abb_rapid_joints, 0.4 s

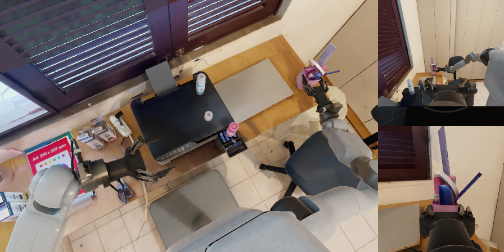R joints 82 -21 -150 57 92 34 -21, 428 -809 93, 94 -30 -14, -31 -95 0, 67. L joints -18 -26 27 -118 -78 35 50, 320 -5 487, -9 -95 -31, -100 9 0, 89. Camera 180 6 1140, 27 -14 -95, -47 -88 0
T_ROB_R: MoveAbsJ [82.1,-21.4,-149.7,56.6,92.4,34.3,-21.2], vmax, fine, tool0;
T_ROB_R: g_MoveTo 67.1;
T_ROB_L: MoveAbsJ [-17.7,-25.8,27.2,-118.2,-77.7,35.0,49.9], vmax, fine, tool0;
T_ROB_L: g_MoveTo 88.6;

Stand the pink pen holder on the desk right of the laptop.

T_ROB_R: MoveAbsJ [84.2,-22.2,-150.9,55.4,91.7,34.3,-21.7], vmax, fine, tool0;
T_ROB_R: g_MoveTo 26.2;
T_ROB_L: g_MoveTo 89.4;
